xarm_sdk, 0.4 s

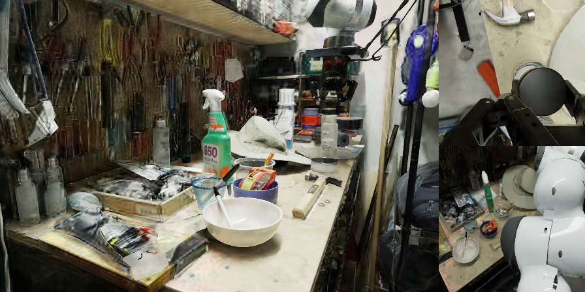R 438 -491 193, 5 21 -98, 98 -21 0, 49. Camera 306 488 266, 46 -87 -19, -89 -46 -2
arm.set_servo_cartesian([437.5, -491.2, 193.5, 179.7, -12.6, 78.0])
arm.set_gripper_position(478)

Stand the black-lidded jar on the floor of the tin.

arm.set_servo_cartesian([446.6, -510.3, 137.7, 180.5, -15.5, 77.0])
arm.set_gripper_position(85)
